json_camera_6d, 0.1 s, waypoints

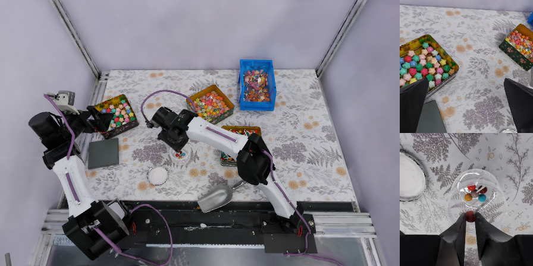R -94 62 972, -30 30 91, 55 -72 42, 12. L -356 -70 843, 31 -70 64, 93 8 -36, 98. Camera 960, -2 -50 -87
{"right": {"position": [-0.094, 0.062, 0.972], "rotation": [-0.780, -0.624, -0.047, 0.551, -0.721, 0.419], "gripper": 0.012}, "left": {"position": [-0.356, -0.070, 0.843], "rotation": [-0.204, -0.706, -0.678, 0.930, 0.077, -0.360], "gripper": 0.098}}

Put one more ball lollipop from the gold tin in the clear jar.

{"right": {"position": [-0.090, 0.075, 1.004], "rotation": [-0.783, -0.622, -0.004, 0.567, -0.717, 0.404], "gripper": 0.006}, "left": {"position": [-0.355, -0.070, 0.843], "rotation": [-0.202, -0.711, -0.673, 0.932, 0.071, -0.355], "gripper": 0.098}}
